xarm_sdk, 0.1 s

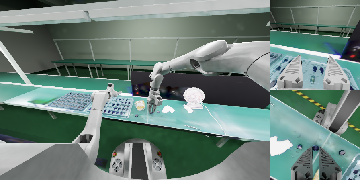R 288 -132 36, 0 0 -100, -32 95 0, 29. L 512 237 111, 89 0 -46, 1 -100 1, 119. Base. Camera -237 25 570, 87 -1 -50, -1 -100 0
right.set_servo_cartesian([288.3, -132.3, 35.7, 179.7, -0.2, -161.5])
right.set_gripper_position(204)
left.set_servo_cartesian([512.5, 237.0, 111.1, 178.9, -62.3, 1.4])
left.set_gripper_position(842)
base.move(0.0, 0.0, 0.0)

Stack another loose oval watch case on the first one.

right.set_servo_cartesian([287.5, -105.0, 44.9, 179.7, 0.1, -154.9])
right.set_gripper_position(0)
left.set_servo_cartesian([512.5, 237.0, 111.0, 178.9, -62.3, 1.4])
